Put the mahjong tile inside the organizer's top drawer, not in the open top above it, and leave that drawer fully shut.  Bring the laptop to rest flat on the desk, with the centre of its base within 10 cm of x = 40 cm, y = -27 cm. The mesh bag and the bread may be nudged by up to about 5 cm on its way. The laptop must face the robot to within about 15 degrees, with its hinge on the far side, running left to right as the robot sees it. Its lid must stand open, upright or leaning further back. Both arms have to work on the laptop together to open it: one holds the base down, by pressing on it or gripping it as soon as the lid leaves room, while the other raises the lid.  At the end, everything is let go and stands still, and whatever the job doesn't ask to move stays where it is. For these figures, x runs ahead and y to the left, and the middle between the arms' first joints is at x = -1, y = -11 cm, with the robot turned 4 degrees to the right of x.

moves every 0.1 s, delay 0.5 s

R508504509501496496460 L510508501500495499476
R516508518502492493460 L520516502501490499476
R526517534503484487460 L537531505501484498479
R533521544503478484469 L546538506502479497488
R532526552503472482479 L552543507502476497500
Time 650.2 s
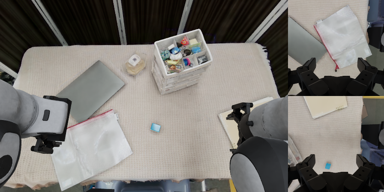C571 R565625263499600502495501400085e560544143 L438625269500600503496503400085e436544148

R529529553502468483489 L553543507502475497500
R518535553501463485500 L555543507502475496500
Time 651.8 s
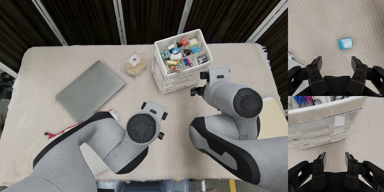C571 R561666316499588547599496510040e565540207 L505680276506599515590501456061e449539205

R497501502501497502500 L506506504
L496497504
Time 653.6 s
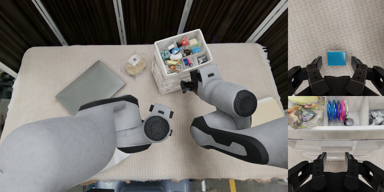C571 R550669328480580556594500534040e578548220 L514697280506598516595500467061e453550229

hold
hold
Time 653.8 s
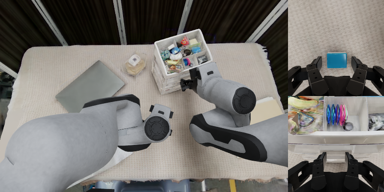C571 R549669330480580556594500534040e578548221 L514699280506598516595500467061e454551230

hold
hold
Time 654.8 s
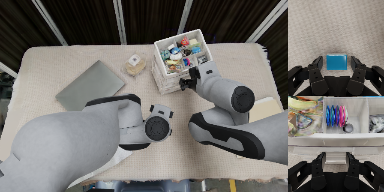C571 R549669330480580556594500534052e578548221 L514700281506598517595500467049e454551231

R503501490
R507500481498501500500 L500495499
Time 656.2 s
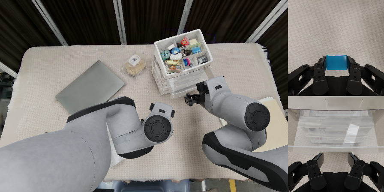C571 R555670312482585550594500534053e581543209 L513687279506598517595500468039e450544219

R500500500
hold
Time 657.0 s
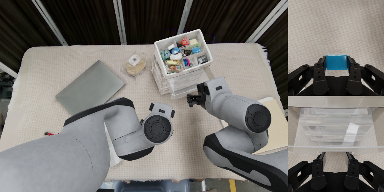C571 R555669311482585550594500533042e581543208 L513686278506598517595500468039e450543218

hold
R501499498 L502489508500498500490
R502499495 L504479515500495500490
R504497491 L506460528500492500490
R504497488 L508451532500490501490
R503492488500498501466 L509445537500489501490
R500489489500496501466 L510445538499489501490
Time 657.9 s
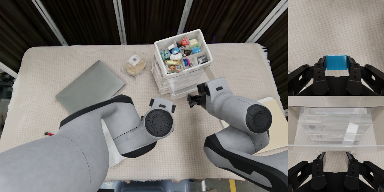C571 R556669310483585550594500533042e581542206 L515679285505598517597499474039e449542215

R497488492500494500490 L531474534499489500490
R498490494501496500500 L539487531499489500490
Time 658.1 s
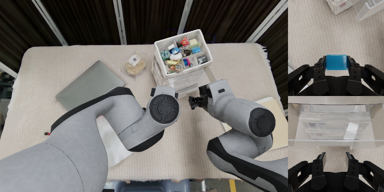C571 R557668307482585549594500534038e584542203 L516667293503598518598500482039e449540211

R498495497 L547500530500489500490
R499497499 L550502531500489501490
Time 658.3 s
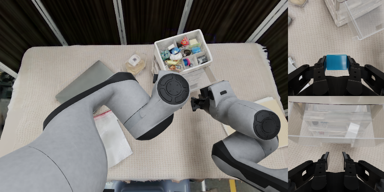C571 R557665305480585549593500537018e589542199 L518656301501598518600500491039e449540211

L540510524500492501490
L529518517500494501490
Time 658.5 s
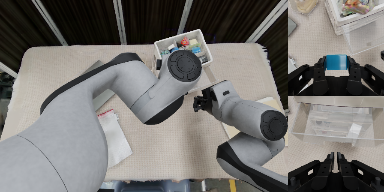C571 R557663304478585548591500541008e595543194 L524649308500598518600500499039e450543216

L511529508500497500490
L503533504
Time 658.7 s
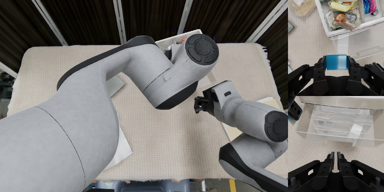C571 R556662303477585548590500543008e596544192 L533649314500599517600499507039e453548225

L501527501e509506503
L501518500e508503499
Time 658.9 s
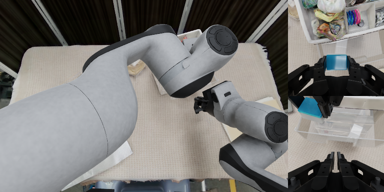C571 R556662303477585548590500543008e597544192 L543651320498599517599500514040e457554232

L503507498
L501505499
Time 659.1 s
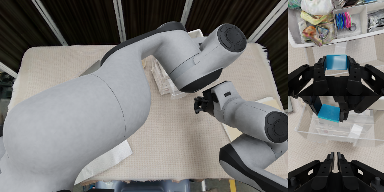C571 R556662303477585548590500543008e597544192 L545656321497599516599500516040e460558237

L500504501501500500514
Re505502499 L501502500501500500513
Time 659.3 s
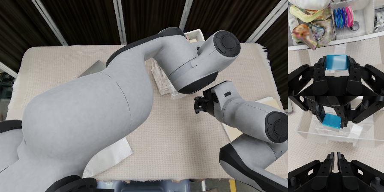C571 R556662303477585548590500543008e597544192 L545662322497599516599500516040e461560238

Re505502499 L501499499501500500513
L501498499500500500508
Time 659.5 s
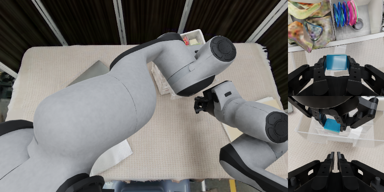C571 R556661303477585548590500543008e597544192 L545665321497599516599500516040e462561238

hold
hold
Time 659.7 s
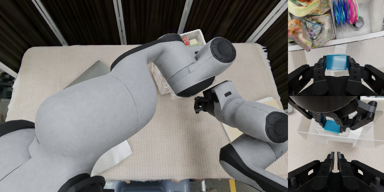C571 R556661303477585548590500543008e597544192 L545666322497599516599500516040e463561239

hold
hold
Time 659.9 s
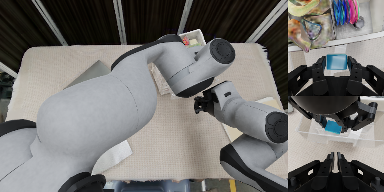C571 R556661303477585548590500543008e598544192 L545666322497599517599500516052e463561239

hold
hold
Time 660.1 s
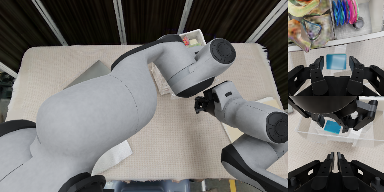C571 R556661303477585548590500543008e598545192 L545666322497599517599500516053e463561239

hold
R500500502 L500491500
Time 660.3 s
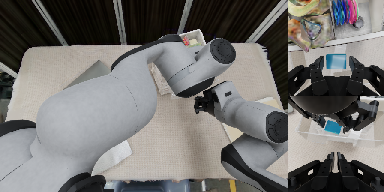C571 R556661303477585548590500543008e598544192 L545666321497599517599500516053e463561238

R499500503 L500482500
R498500506 L500466500
R498500506 L500459500
R498500508 L485464494
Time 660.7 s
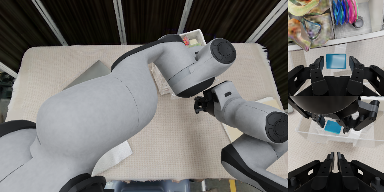C571 R556661303477585548590500543008e598544192 L545666321497599517599500516053e463561238

R498500507 L470475488
R497500508 L450490479
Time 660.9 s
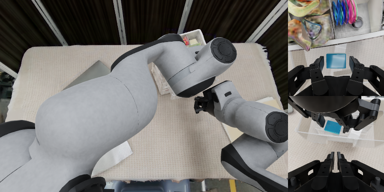C571 R556661303477585548590500543008e598544192 L545664322497599517599500516053e463560238

R498500508 L441496475
R496501513 L437502477500502498500
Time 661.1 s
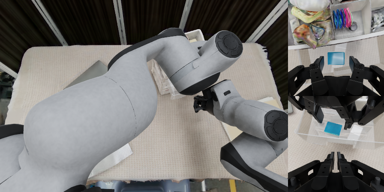C571 R555661305477585548590500543008e598545193 L545654322497598517599500516053e461557235

R494501519 L440504484500504498500
R491500525 L441511500497509496532
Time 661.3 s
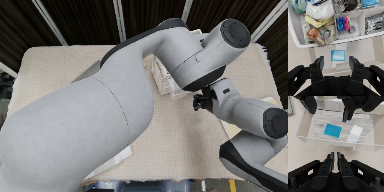C571 R555661306477585548590500543008e597545195 L540648320496599517599501517053e458552230

R491500527 L439518512495514494532
R492501526 L437525526494518492529
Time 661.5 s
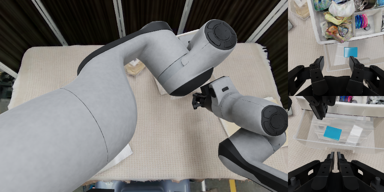C571 R554661308477585548590500543008e597545196 L528647315496599516599501517053e453546222

R492502526 L438528531494520492521
R493502521 L444529532494520491513
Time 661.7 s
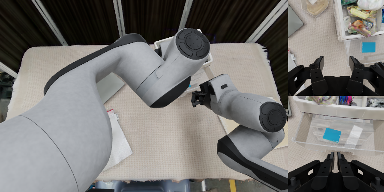C571 R553661311477584548590500543008e597545199 L515647311498599516599500514053e449541214

R494502517 L443527534493520491500
R496501511 L440526533493520492500
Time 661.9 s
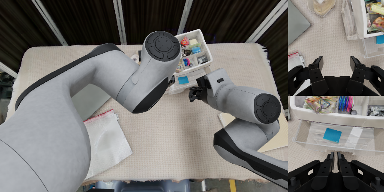C571 R551661317478585548590499543008e596546204 L502650313503599513600497504064e446540211

R497501508 L442525534493520492500e475529543
R498501506 L442527535493520491500e475536544
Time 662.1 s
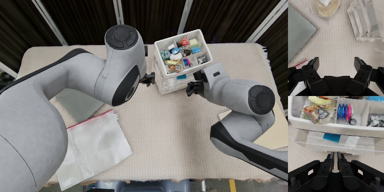C571 R549661322477584549590499543008e595548208 L488656319509599508599491490081e442542216

R499502504 L442527534493521492500
R499502503 L443525534493520492500
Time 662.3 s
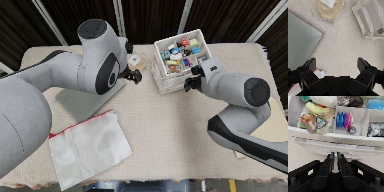C571 R548661326478585548590499543008e595549211 L475663325516599501596484476085e437545224

R499502501 L443524533493519493500
L457518526495514495500
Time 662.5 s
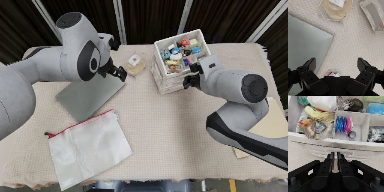C571 R548661327478585548590499543008e595549212 L462668332522597494590478463085e431551232

L468513521496510497500
L487504509498505498500
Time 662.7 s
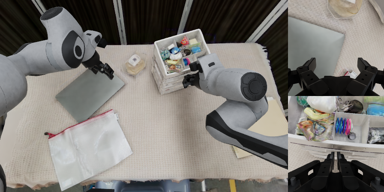C571 R548661328478585548590499543008e596550212 L450674338526595485582470451085e425559241

L495500504
hold
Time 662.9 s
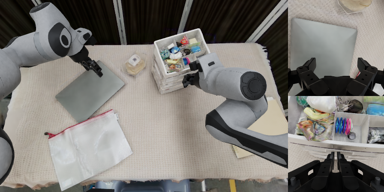C571 R547661328478585548590499543008e596550213 L437679344529593477572463442085e419570249

hold
hold
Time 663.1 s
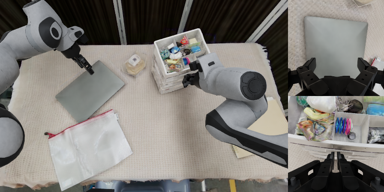C571 R547661328477585548590499543008e596550213 L430683348529592473567460437085e417578254

hold
R501499495499500500500 L496507499
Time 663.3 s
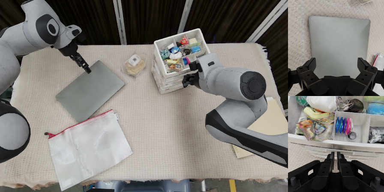C571 R547661328477585548590500543008e596550213 L429683349530591471566459437085e416581255

R503497490498500500500 L492514498
R507494481497500499500 L483521491
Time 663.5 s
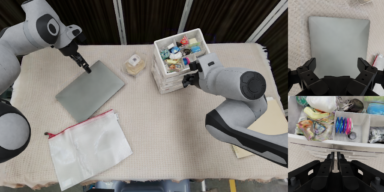C571 R547661328477585548590500543008e596550213 L429682349530591471566459437085e416581255

R509493475497500498500 L476524484
R505494473496499498540 L479524483
R500495473495497497540 L485523486
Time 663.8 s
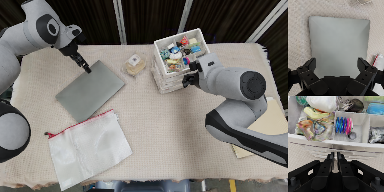C571 R547662328477585548590500543008e596550212 L429683349530591471566459437085e416581255

R487496477494493496540 L496520493
R477496478494489495540 L500517496
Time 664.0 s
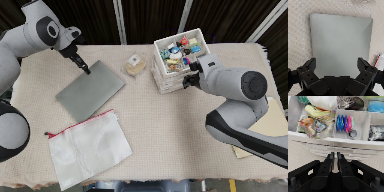C571 R548661325478586546590500543008e598549209 L426687347530591471566459437085e414582255

R468498480493487495540 L502510498
R468499481493487495540 L502504497
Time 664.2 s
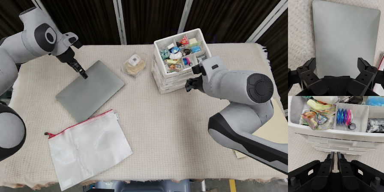C571 R550659320479587544590500544012e599548205 L420692343530591471566458437085e412582254

R468500483493487495536 L502501498
R468500484494487494527 L503500497
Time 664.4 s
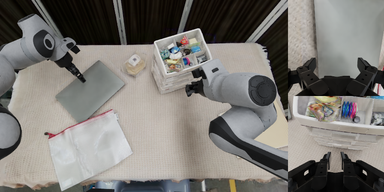C571 R548658315479590539588499548030e600548202 L419697341530591471566459437085e411582254

R468499486494486494518 L502499499
R468500487495486495508 L502498499
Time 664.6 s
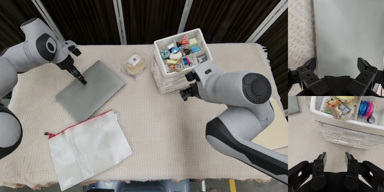C571 R541658311479592533582498557049e601548201 L420699340530591472566459437085e411582254

R469501491495487496500 L502494499
R469502494496487495500 L502490498
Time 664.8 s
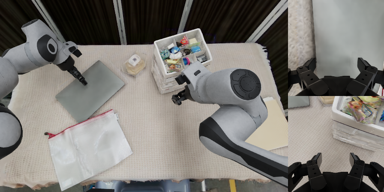C571 R534658307480594527576498565068e601549202 L420699340530591471566459437085e411582254

R468503499498487495500 L503484497
R467503502499487496500 L504481497
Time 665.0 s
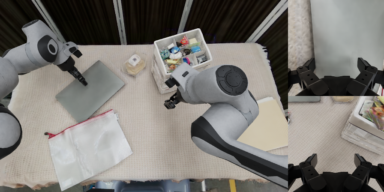C571 R527658304482596521569497573085e601549205 L421699340530591472566459437085e411582254

R469506506500487496500 L505477495
R470506510501487496500 L506475494
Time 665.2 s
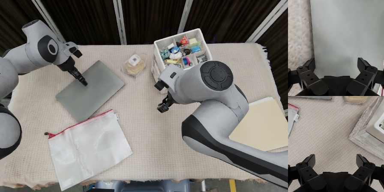C571 R520658302482597516561498579085e599550209 L421699340530591472566459437085e411581253

R468505514502487497500 L508474493
R469506515502487497500 L508475492
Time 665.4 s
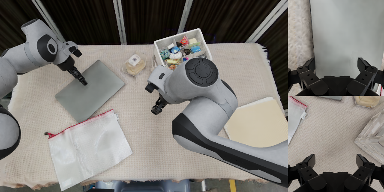C571 R513658301484598513552497585085e596550213 L421696340529591472566460437085e412580253

R469507517503487497500 L509476491
R468507517503487497500 L510476490
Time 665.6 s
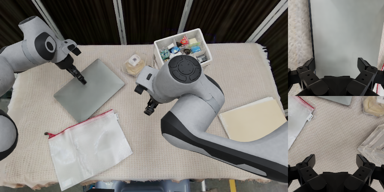C571 R507659302486598511543496590085e592551218 L421692339529592472566460437085e412577251

R468506516503488498500 L510481491
R469505517503488498500 L509487492
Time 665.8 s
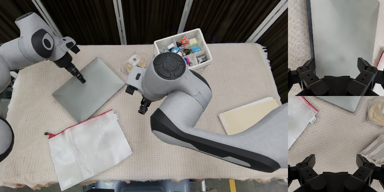C571 R501660304487598511536494593085e589552222 L421688339529592472566460437085e412575250

R469505518504487497500e477514520 L505494495
R468506517503487497500e474514519 L504496496
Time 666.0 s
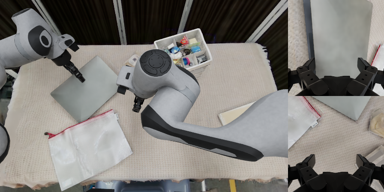C571 R493661307487599512524492597085e584556229 L423682338529592473566460437085e413571248

R466505517503487497500 L500488500
R468504518503487498500 L496478504
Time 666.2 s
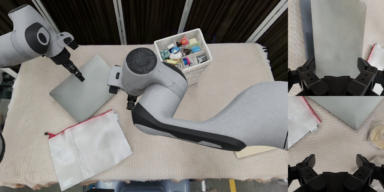C571 R487662309488598512517490598085e582558233 L424679337529592473566460437085e414568246

R469505518504487498500 L480479495509497498460
R468504517504487498500 L467488484519493496460
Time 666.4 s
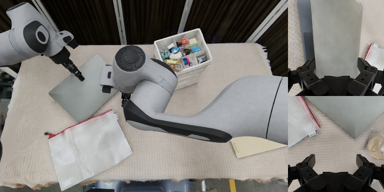C571 R479664313488598514504487599085e576562239 L424676336529592473566460437085e414567245

R467504517503487497500 L455504464528489493460
R480501512502493498500 L473506473519493495460
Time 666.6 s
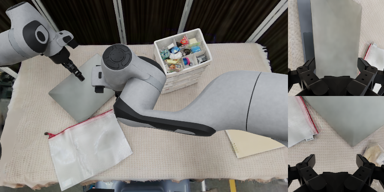C571 R472665316489598514494485599085e571565243 L425676336529591472566459437085e414566245

R481501513502493498500 L474506476522492496460e505477466
R477501514503489498500 L474502482526491494460e504482470
